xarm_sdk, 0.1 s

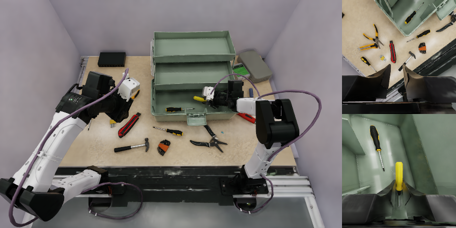R 417 -164 49, 38 79 -47, 90 -20 39, 19. L 246 199 227, 48 -35 -81, -65 -76 -5, 38. Camera -109 12 864, 48 0 -88, 0 -100 0
right.set_servo_cartesian([416.8, -163.9, 49.4, 140.4, -52.3, 110.6])
right.set_gripper_position(171)
left.set_servo_cartesian([245.8, 198.8, 226.9, -176.1, -36.1, -42.8])
left.set_gripper_position(349)

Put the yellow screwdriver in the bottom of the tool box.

right.set_servo_cartesian([416.5, -163.2, 43.7, 141.0, -53.0, 110.5])
right.set_gripper_position(1)
left.set_servo_cartesian([245.5, 198.9, 226.7, -176.1, -36.0, -42.8])
left.set_gripper_position(353)
